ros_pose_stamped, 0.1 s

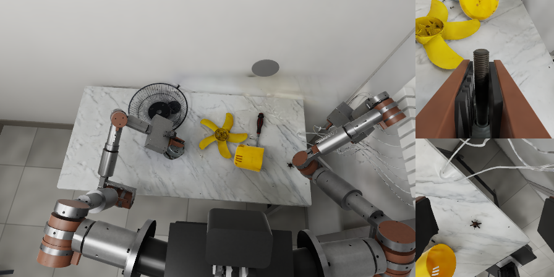R 464 -445 220, 2 2 -100, -71 -70 -3, 72. L 417 192 121, -14 -83 -54, -99 7 15, 9. Camera -24 54 1246, 39 2 -92, 6 -100 1
right_pose: {position: {x: 0.4641, y: -0.4453, z: 0.2195}, orientation: {x: -0.923, y: 0.384, z: -0.007, w: 0.015}}
right_gripper: {position: 0.0718}
left_pose: {position: {x: 0.4174, y: 0.1915, z: 0.1209}, orientation: {x: 0.623, y: -0.617, z: 0.278, w: 0.393}}
left_gripper: {position: 0.0091}

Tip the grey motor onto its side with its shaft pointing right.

right_pose: {position: {x: 0.4653, y: -0.4446, z: 0.2213}, orientation: {x: -0.923, y: 0.384, z: -0.007, w: 0.015}}
right_gripper: {position: 0.0716}
left_pose: {position: {x: 0.3919, y: 0.2126, z: 0.1163}, orientation: {x: 0.594, y: -0.653, z: 0.204, w: 0.424}}
left_gripper: {position: 0.0000}
